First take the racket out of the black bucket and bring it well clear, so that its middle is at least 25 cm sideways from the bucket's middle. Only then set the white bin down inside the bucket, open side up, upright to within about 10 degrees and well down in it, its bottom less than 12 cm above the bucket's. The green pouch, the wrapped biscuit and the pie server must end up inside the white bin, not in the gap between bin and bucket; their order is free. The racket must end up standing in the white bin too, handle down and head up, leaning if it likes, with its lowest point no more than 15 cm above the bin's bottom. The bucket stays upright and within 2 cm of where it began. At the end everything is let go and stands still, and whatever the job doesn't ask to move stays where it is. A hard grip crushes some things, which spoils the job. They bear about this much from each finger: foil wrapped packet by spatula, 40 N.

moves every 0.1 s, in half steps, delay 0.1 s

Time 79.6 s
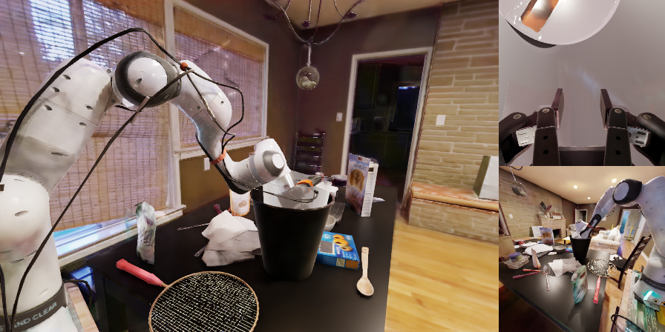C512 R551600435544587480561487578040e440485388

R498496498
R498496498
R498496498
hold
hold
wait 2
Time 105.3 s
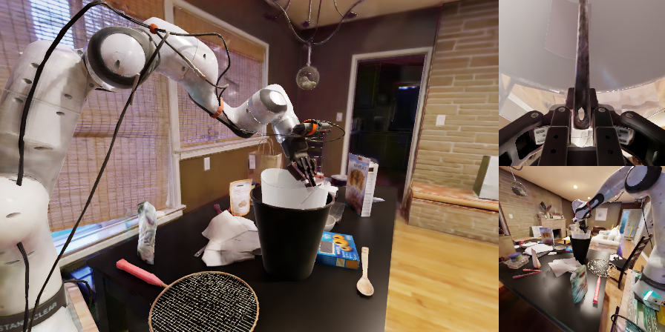C512 R550557427537585462573499569017e432475381

R501566506495498480490
R503564510498496482490
R509558511500496484490
R513554510500496484490
R513550510500498484490
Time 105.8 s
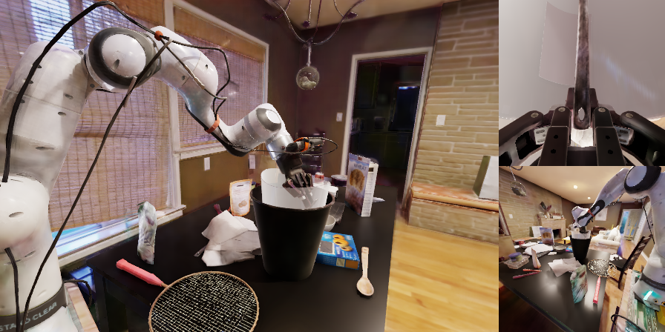C512 R549569427543581461571496571017e432475382

R514544512500498486490
R512536513500498488490
R512530513500498488490
R512526513500498488490
R512520513500498488490
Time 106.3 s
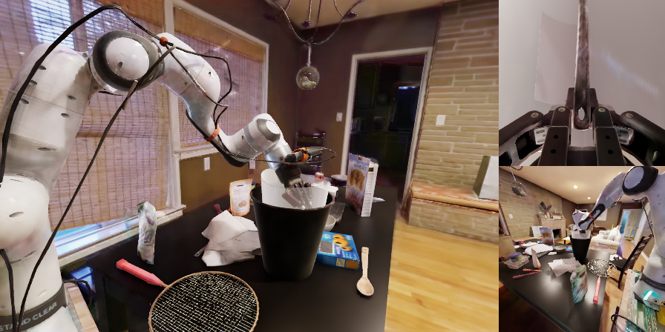C512 R549576427546581462570494571017e433476382

R512520513499498490490
R512520513499498490490
R512520513499498490490
R512518513499498490519
R512514513499498490519
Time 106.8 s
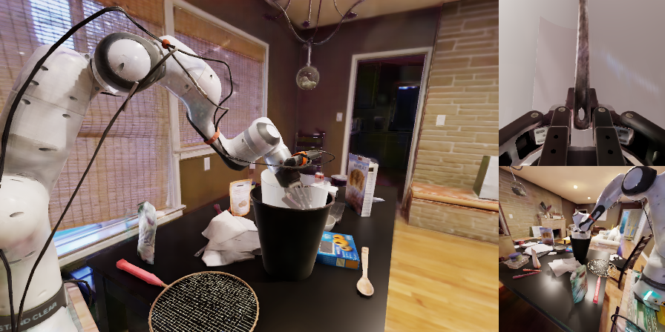C512 R549579427546580463570493572017e434477383

R512508513499500490519
R510506513499500490510
R510508513499500490500
R510508513499500490500
R507508511499500492500
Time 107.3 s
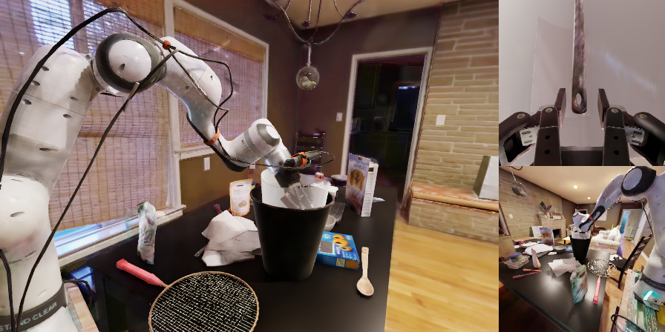C512 R550579427548579463569492572035e434477383

R507508507
R506504503
R506500501
R504496499
R504496501
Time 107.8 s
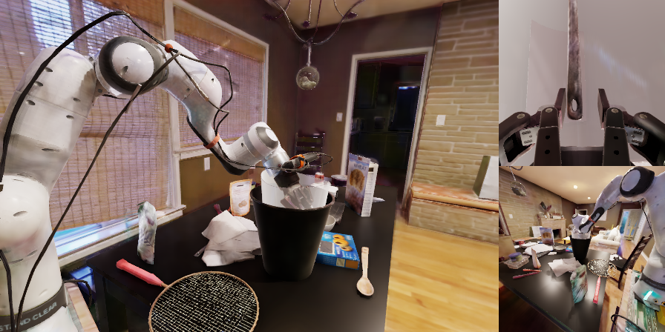C512 R550580428550578462569490572035e434478384

R502496502
R502496502
hold
hold
hold
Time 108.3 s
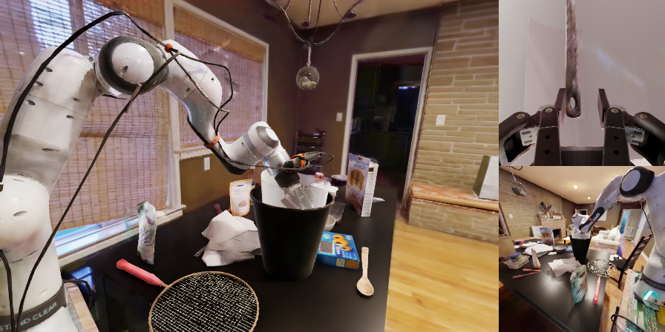C512 R551580428550578462569490572035e434478384

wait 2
R486462502504504516500
R472422506506510530500
R463380513511512539500
R458350519515510540500
R457340526521504536500
R457344528522500531500
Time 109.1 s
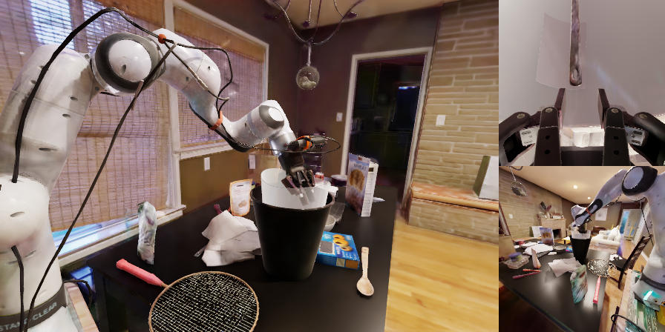C512 R548564430536586463575497566035e433476383

R441358526519498524531
R426370524515496520531
R404414520510496517529
R389454516510496515519
R380484511510496513510
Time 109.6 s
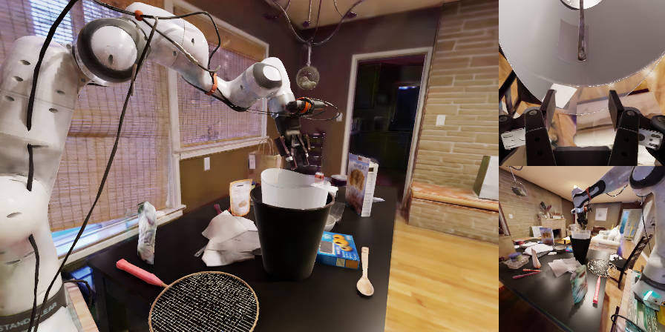C512 R540539435528592471575497566061e427472379

R402504502507496511500
R395512497507498509500
R389516498507500509500
R379518501509500509500
R400514503511500505500
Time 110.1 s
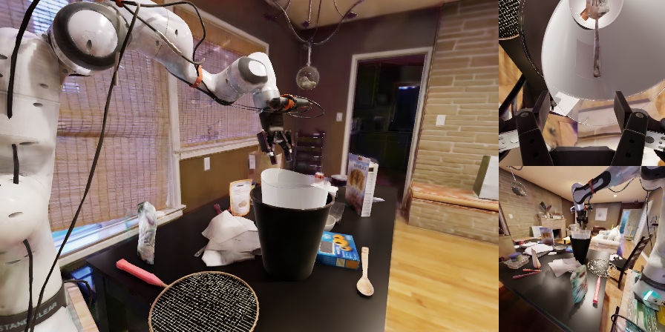C512 R525538438524593474574499567067e420467375

R398516503511500505500
R391518502511500505500
R381522503511500507500
R401518501511500505500
R399518501511500505500
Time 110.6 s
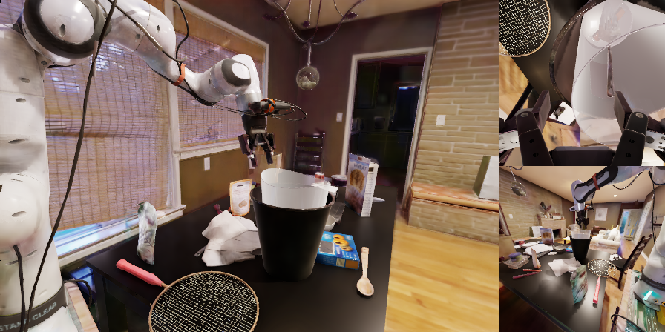C512 R510540440522595477574499567067e411463371

R395520501511500507500
R386524505511500507500
R404520502511500505500
R402520502511500505500
R398524503511502507500
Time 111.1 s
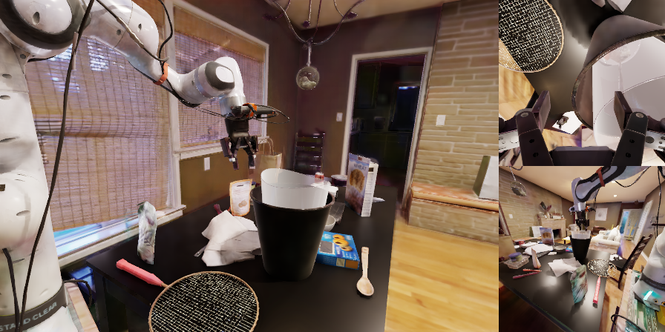C512 R496544442520596480573499568067e404461366

R388528504511502507500
R407522502509502507500
R405522502509500505500
R402524502509500507500
R392528504511502507500
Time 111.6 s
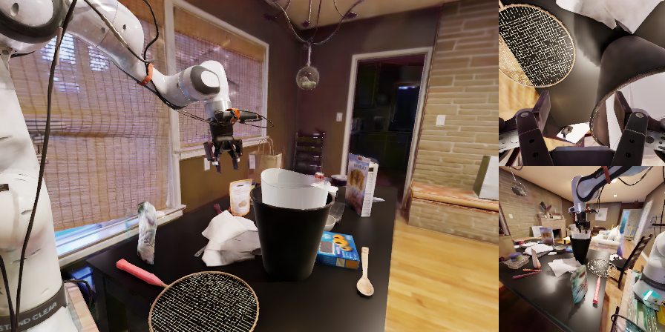C512 R482547444517597482573499568067e398459362

R409522501509502507500
R407522500509502505500
R403524500509502507500
R392528504511502507500
R409522501509502505500
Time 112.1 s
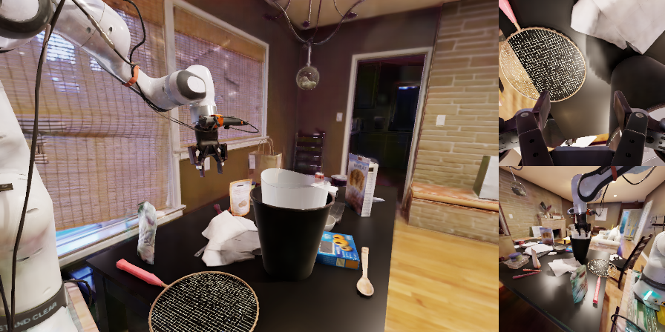C512 R468552446514598485573500568067e393459359

R409522499509502505500
R405524500509502507500
R396528503509502509500
R413522499509502507500
R411524501509502505500
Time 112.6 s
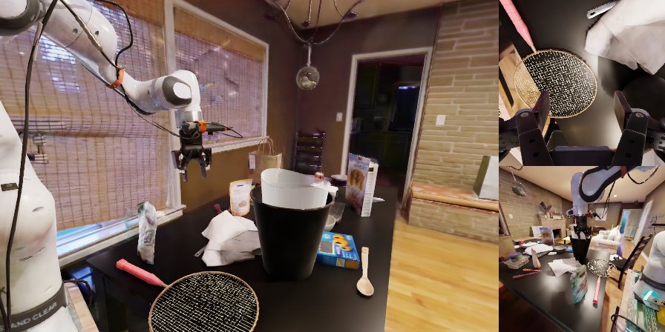C512 R453556448510599487573501568067e389459356

R407526502509502505500
R398530503509502507500
R415524499509502505500
R415524499509502505500
R413528501509502507500
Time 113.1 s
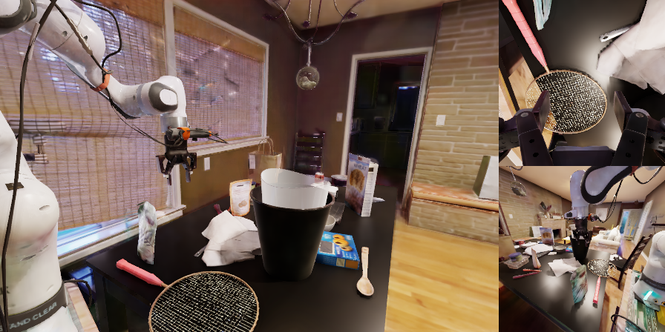C512 R439560451508599489573502569067e386459353

R402532504511502507500
R419526500509502505500
R420530502509502505500
R418534504509502507500
R412538509511502507500
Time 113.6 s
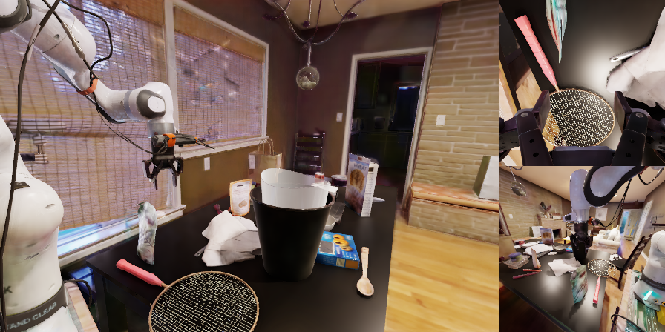C512 R426565453505600492572502569067e385459352

R426534505509502505500
R436534504509502505500
R448534505509502505500
R454534506507502505500
R458532505507502505500
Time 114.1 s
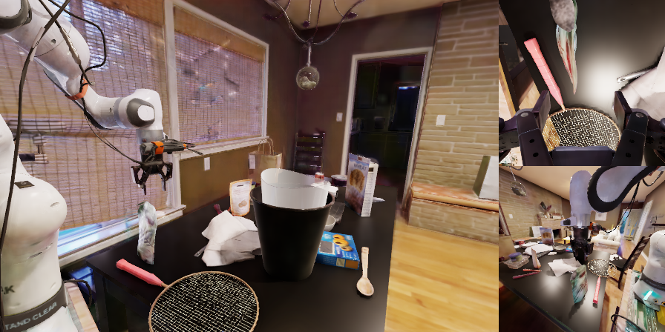C512 R415571456503600496572501570067e384459352

R463530507505502505500
R467526506504502503500
R468522504504502503500
R470522504504502503500
R470520502505502505500
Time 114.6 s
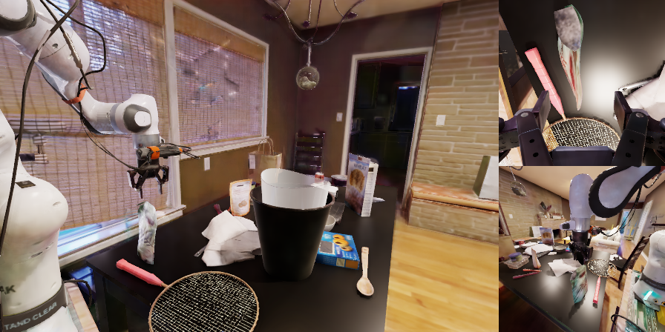C512 R411574458502600498571500570067e385459353

R470520502505502505500
R476518499
R480514499
R483510496
R483508496
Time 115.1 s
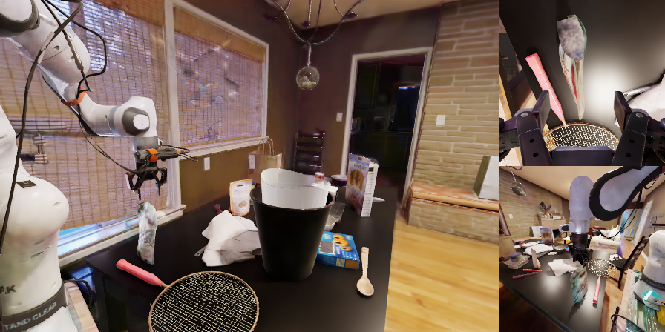C512 R409576459501600499571500571067e385459354

R483508496
R485508496
R487506496
R491504495
R496500497
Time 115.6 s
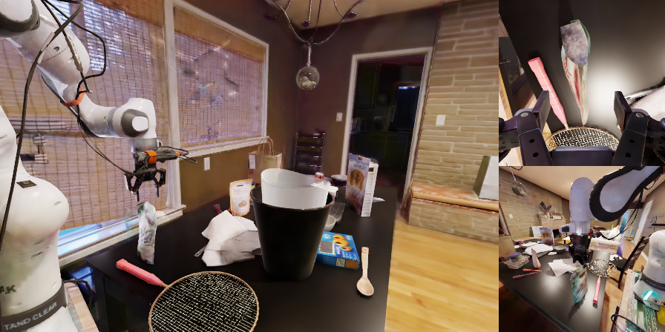C512 R408577459500600500572500570067e385459354

R499498496
R502496498
R502496498
R502496498
R502496498
R502498498
